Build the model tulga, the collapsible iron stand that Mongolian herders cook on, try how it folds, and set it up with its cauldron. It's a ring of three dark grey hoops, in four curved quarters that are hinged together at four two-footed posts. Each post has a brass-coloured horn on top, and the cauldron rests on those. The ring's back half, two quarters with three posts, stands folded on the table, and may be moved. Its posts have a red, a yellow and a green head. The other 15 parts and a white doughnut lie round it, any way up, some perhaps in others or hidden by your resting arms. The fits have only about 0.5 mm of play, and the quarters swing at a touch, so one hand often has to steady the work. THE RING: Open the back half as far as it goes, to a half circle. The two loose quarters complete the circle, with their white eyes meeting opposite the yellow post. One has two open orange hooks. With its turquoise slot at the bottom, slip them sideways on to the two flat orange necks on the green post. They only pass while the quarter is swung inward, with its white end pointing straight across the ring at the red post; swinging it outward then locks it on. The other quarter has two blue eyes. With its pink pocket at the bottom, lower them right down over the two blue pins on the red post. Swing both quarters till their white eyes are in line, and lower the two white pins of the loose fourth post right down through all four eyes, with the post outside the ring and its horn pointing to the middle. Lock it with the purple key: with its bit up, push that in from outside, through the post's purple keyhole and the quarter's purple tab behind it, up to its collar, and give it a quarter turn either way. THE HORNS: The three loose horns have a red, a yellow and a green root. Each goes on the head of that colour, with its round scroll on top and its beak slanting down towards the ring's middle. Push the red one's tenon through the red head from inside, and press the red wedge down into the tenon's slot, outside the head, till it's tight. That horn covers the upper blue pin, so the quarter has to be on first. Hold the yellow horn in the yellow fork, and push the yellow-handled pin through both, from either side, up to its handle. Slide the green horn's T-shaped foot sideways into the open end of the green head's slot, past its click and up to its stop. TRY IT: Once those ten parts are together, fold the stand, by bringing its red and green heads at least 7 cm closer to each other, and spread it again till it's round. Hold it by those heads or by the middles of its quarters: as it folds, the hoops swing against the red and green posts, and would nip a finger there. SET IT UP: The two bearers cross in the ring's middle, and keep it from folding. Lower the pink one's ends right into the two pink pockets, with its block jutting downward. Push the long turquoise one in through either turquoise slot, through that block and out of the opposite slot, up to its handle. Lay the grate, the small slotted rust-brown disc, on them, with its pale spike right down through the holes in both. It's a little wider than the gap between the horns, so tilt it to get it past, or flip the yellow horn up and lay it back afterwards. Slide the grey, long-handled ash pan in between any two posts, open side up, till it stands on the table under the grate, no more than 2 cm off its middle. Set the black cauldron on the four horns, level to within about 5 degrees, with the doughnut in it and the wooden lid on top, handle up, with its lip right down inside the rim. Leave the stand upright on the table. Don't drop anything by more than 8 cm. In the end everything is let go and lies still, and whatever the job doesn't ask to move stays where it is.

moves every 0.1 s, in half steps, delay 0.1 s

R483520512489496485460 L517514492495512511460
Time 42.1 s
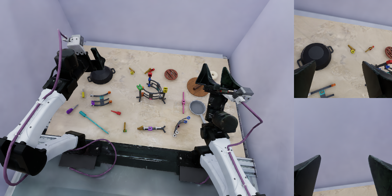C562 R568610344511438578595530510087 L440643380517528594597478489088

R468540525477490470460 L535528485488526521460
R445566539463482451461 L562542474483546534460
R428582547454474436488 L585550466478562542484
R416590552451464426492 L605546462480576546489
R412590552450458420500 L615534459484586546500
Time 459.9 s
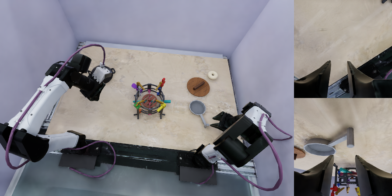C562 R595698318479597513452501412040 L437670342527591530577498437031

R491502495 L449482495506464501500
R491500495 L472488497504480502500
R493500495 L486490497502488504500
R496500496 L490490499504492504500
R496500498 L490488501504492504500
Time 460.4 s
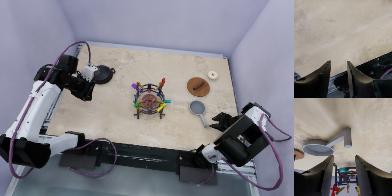C562 R594699318477597511451499413040 L432669341525591533584497446031

L490488501504492504500
L490488501504492504500
L492488501504494504500
L494490503
L498492504
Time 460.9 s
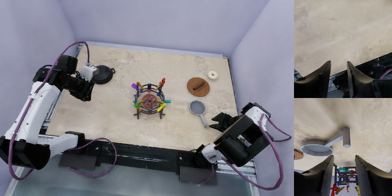C562 R594699318477597511451498413040 L431668340522591535586499449031

L501494506
L501494506
L503492506
L503494506
L502496504
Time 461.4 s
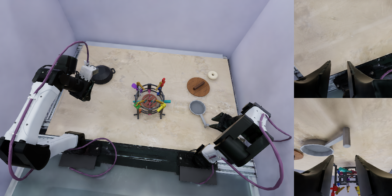C562 R594699318477597511451498413040 L431668341521591536587500450031

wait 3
R494516505502498498500
R491530507
R489534509504498498500
R497524512506498497500
R505512516506498495500
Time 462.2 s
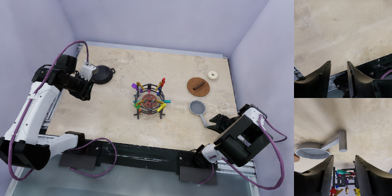C562 R592702317476597510451497413040 L431667341521591536587500450031

R507506513506500495500
R505504512
R501508510
R499514510
R497518508
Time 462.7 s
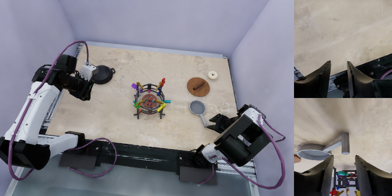C562 R592704318477597511451499413040 L431667341521591536587500450031

R499520508
R499520510
R499520510
R499520510
R499520510
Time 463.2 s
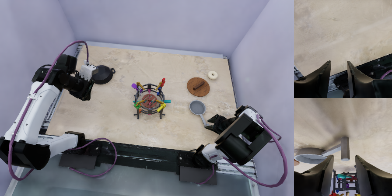C562 R591707318477597511451499413040 L431667341521591536587500450031

R499520510
R499514510
R501508508
R503502508
R503502506
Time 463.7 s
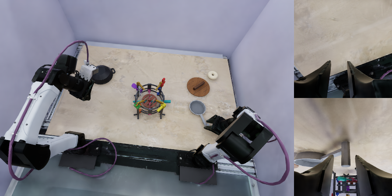C562 R591709319477597511451499413040 L431667341521591536587499450031

R501502506
R501502506
R500502504
hold
hold
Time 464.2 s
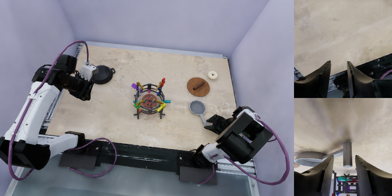C562 R591709319478597512451500413040 L431667341521591536587499450031

hold
hold
hold
R500500500500498500460
R500500500500498502460
R500500500500498500473
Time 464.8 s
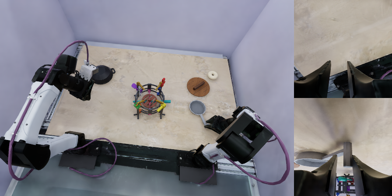C562 R591710319477597512451500413014 L431667341521591536587499450031

R500498500500498500486
R500498500500500500486
R500498500500498500486
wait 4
R495476494498498502490
R491454489496496504490
R495448507496476500490
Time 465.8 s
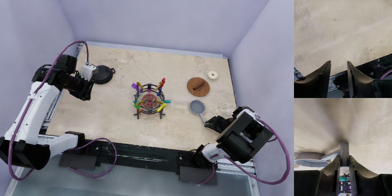C562 R590709319476596511452498413015 L431667341521591536587499450031

R503448528501456492490
R505462556503426490490
R502482566501408490490
R501494570495396494490
R501494572495392494490
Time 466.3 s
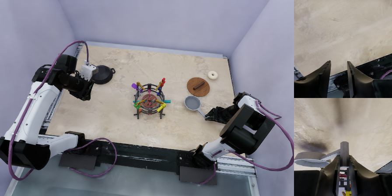C562 R590703331476597501492499400015 L431667341521591536587499450031

R503490572496390496490
R505486570496388498490
R506486564494388501490
R506484562492388503490
R506486562492396503490
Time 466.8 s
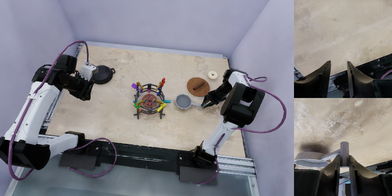C562 R589704350482597487556499417015 L431667341521591536586499450031

R506486566492404503490
R495496551494430501490
R481506538498452500490
R462514506494474501490
R451516491494488501490
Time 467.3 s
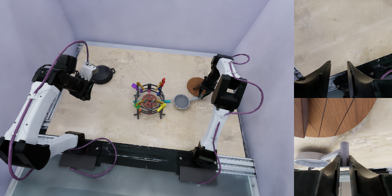C562 R586706363488597481585500447015 L431667341521591536586499450031

R467510491496496498490
R483506490
hold
R506496501502506498490
R506496499502506498490
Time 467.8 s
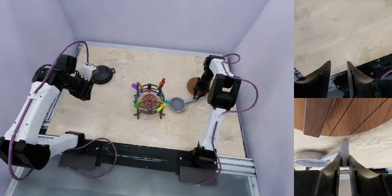C562 R580708362489597477588499453015 L431667341521591536586499450031

R506494499502506498490
R504494500
R504494500
R504492500
R504492500
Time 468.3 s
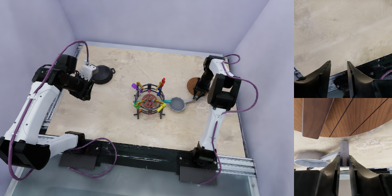C562 R580709362489597477587499451015 L431667341521591536586499450031

R504492500
R504490502
R504490504
R504490504
R502492502
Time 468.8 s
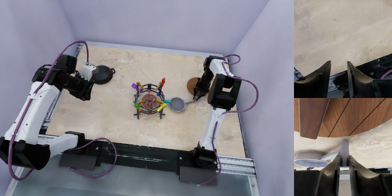C562 R580708362489597477587499451015 L431667341521591536586499450031

R502496502
hold
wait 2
R474502500
R448502499
R424502499498502500490
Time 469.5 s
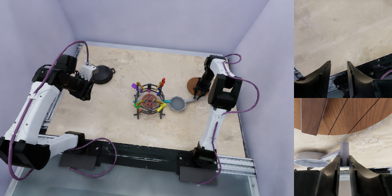C562 R580708362489597478587498450015 L431667341521591536586499450031

R405500499
R398500504
R398500502
R400500501500506502490
R398500500500506504490
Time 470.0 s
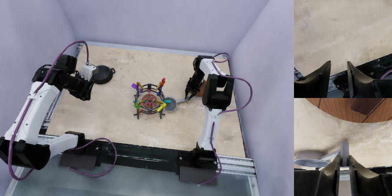C562 R564708362491597477587496451015 L431667341521591536586499450031

R398500500500506504490
R403500499500504504490
R422500499500504504490
R434500498500504504490
R442502501500504504490
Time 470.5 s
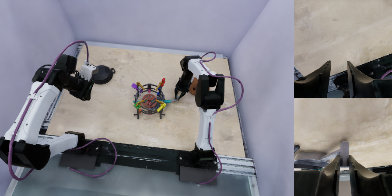C562 R551708361491597477587496451015 L431667341521591536586499450031

R448502501
R452502502
R456504502
R458504504
R460504504
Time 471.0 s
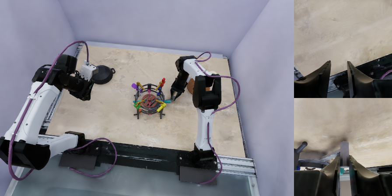C562 R545708361491597477586496450015 L431667341521591536586499450031

R460506504
R458506506
R462506506
R469506507
R475506508
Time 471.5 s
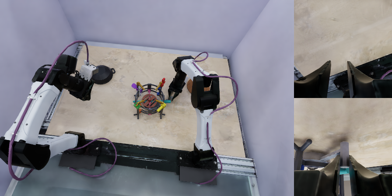C562 R542708360491597477586496449015 L431667341521591536586499450031

R479506508
R479506508
R479506508
R481506508
R486510503
R492512499
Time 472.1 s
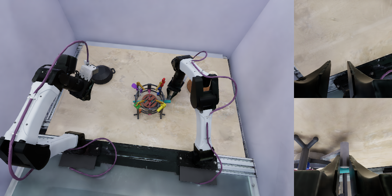C562 R539707362489597480586499450015 L431667341521591536586499450031

R500514496
R502512496
R502506498
hold
hold
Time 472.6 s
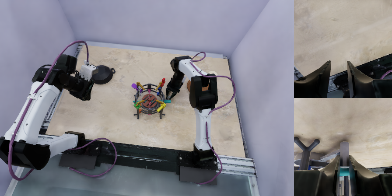C562 R539709362489597478586498449015 L431667341521591536586499450031

hold
R502498500500500500517 L492510525502510504533
R502498498500500500517 L484520548505520508533
R504498498500500500516 L470542585503532512524
R504498496 L460556608501538514500
R510490499498500498500 L452570629497544514500
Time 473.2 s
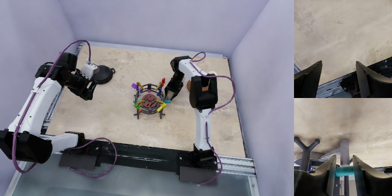C562 R539709361489597477586498449030 L427674349521593531581502442064

R514484503 L449570639499548514500
R516476504 L446556650503550512500
R518474502 L446550656507550509500
R522470500492498497500 L446552652503550506500
R526466502489498495500 L447558644498548502500
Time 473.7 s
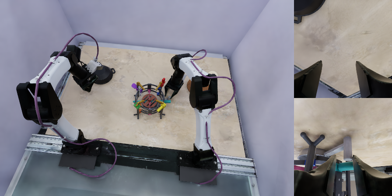C562 R538705364488597479586500449030 L417692374520597516564499423064

R531462507492498497500 L450554629498544500500
R535462507492498497500 L456548611496538498500
R533460507496496496500 L467530579496530498500
R529458511502496498500 L477518558496522496500
R515444487514490501500 L488500527496514496500
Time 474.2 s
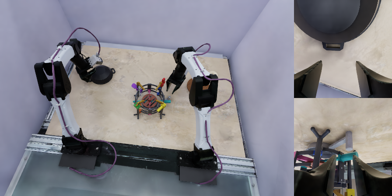C562 R540697369487597482586502448030 L408705398522597511547500412064

R503428464526484504500 L495490509498506496500
R484398433543478510500 L499484494
R465360431566474516500 L501484492
R435342432583468524500 L499484492
R415346434589464528500 L499484492
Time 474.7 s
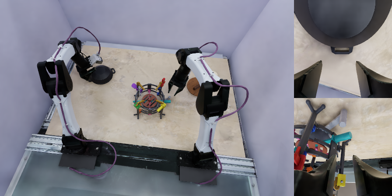C562 R539684358485599495589511455030 L407706400522597511544500410064

R398366435592462536500 L499484492
R386378440594462541500 L499484494
R373392452593462548500 L500484498
R360394463595464553500 L500488500
R359412479588468556500 L500492500
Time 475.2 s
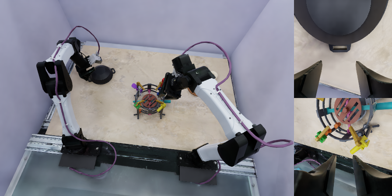C562 R517658337456581539588548499030 L407705399524597509544498410064

R364428489580470557500 L500496500
R376440502569476556500 L500496502
R382442509566480556500 L498496504
R388444510561482555500 L498496504
R392440510560482557500 L500496504
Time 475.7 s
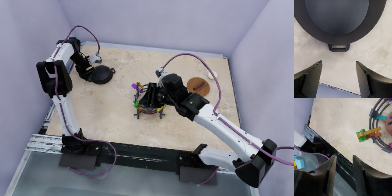C562 R495657329428552547569564535030 L408705398524597509544497410064

R401440513555484555500 L500496502
R405446515551484555500 L500496502
R409462515547486550500 L500496502
R413474510543484548500
R420480507538486545500 L500496502
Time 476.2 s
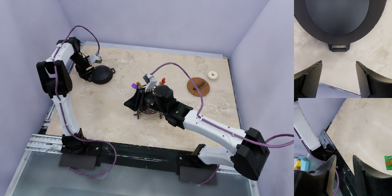C562 R478658329414525545549568554030 L408705398524597509544497410064

R428482509534486541500
R445492509527490532500
R459500508520492524500
R478490504518496518500
R490480499516498517500
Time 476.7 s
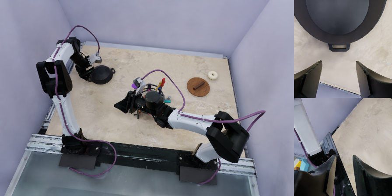C562 R467666331410514541538568562030 L408704398524597509544498410064

R498470496513500515500
R500470496513500513500
R500478498511500511500
R502480498511500509500
R502480498509500507500
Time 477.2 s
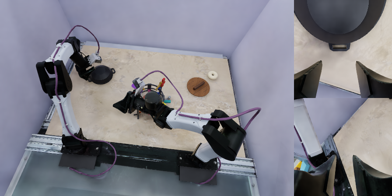C562 R467664331409509541536568564030 L408704398524597510544498410064

R500482500509500507500
R500484500507500505500
R500488502506500503500
R502494502
hold
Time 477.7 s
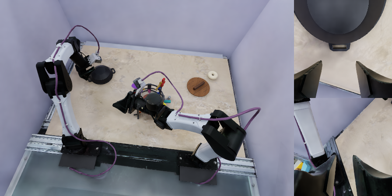C562 R467662331409505541533567566030 L408704398524597510544498410064

hold
hold
L504520502
L508534503
L510536501500500502500
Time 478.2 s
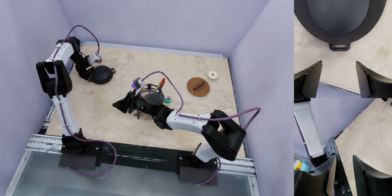C562 R467662331409505541533566567030 L407704399524597511544499410064

L510544499
L512544499
L510540501
L510542499
L508540495
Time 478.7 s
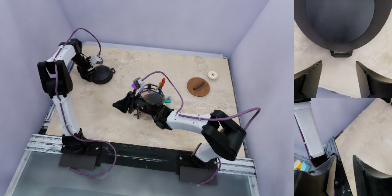C562 R467662331409505541533566567030 L409708400524596512544501410064

L505536493494498503500
L505534491494500503500
L503532490492500503500
L503530488492498503500
L503532490492498503500
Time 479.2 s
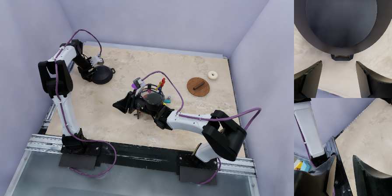C562 R467662330409505540533566567030 L409709401523596513544502410064

L505536489492498503500
L505536493492500501500
L504536496
L502532496
L502528496
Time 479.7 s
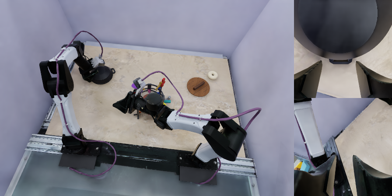C562 R467662330409505540534566567030 L410712400523597512544501410064

L502522496
L501520494
L501522494
L501522492
L501520492
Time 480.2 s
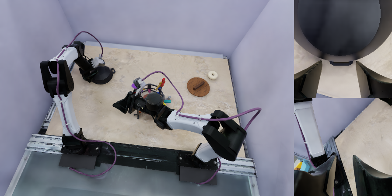C562 R467662330409505540534566567030 L410713400523597512544500410064

L501514494
L500506498
L500504498
L500504498
L500504498
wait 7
L500502498500500500460
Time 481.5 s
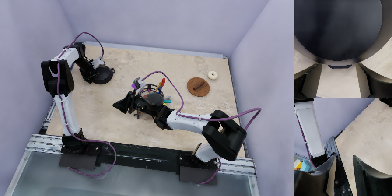C562 R467662330409505540534566567030 L410714400522597510544499410064

L500502498500500500460
L500502498500500500460
L502502496500500500460
L502502496500500500460
L502502496498500500460
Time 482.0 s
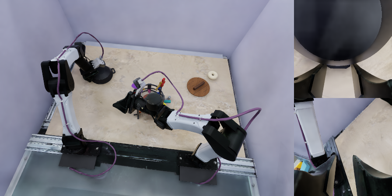C562 R467662330409505540534566567030 L410714400522597511544500410046

L502502496
L502502496
L500502496
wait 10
L502492498497500506490
L502482498493500513490
L500470498492500519490
L500460496488500523490
L497462494492500519490
L495462492493500515490
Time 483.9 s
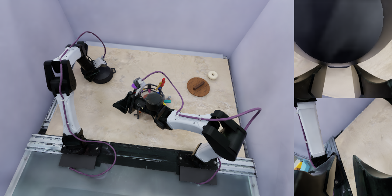C562 R467662330409505540534566567030 L411714401516598507544499410046

L493468493497500510490
L491468495499500508490
L492470497499500508490
L492470497501502508490
L494472499501502506490
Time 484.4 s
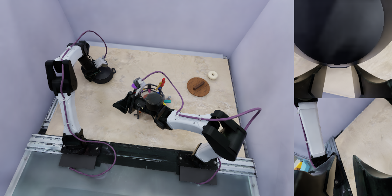C562 R467662330409505540534566567030 L410713399513599504544498410046

L496478502
L498478504
L501482508
L503486510506500499490
L503488512508500499490
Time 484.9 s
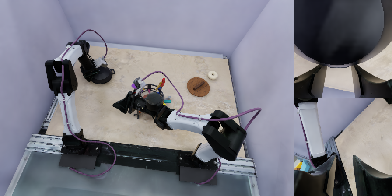C562 R467662330409505540534566567030 L409711398511599502544497410046

L503488512508500497490
L503490512508500497490
L503488512508500497490
L503490512508500497490
L503490510506500497490
L503496506
L504502502
L504504500
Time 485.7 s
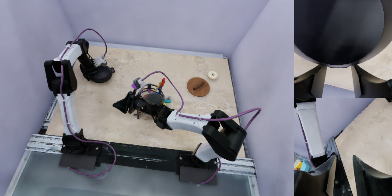C562 R467662330409505540534566567030 L409709399511599505544500410046

L504504500
L502504498
L502504498
L500504498
L500504498
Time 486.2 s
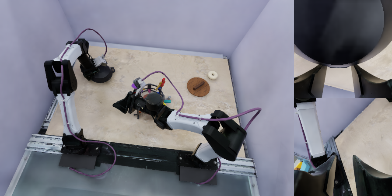C562 R467662330409505540534566567030 L410709400512599505544499410046

L500504498
L500504498
L500504498
R482504506500502504500 L498498482494478505490
R467510511503504508500 L499492468491454509490
R443532515503504508500 L501484450487432511490
R423552515501502506500 L502478434485420515490
R423546513501502506500 L505474423483414516490
R433534512501502508500 L506472419481412516490
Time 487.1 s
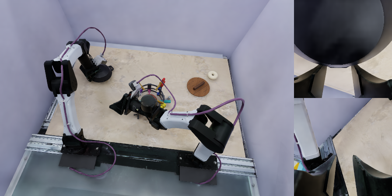C562 R459672332409507540534567566030 L411708394507600504570498429046

R459508510503502508500 L509474421481410514490
R474492506503502508500 L512480418479410512490
R484484505503502506500 L514482416477410512490
R486484503503502506500 L516482416477410510490
R486486503 L518480418477410508490
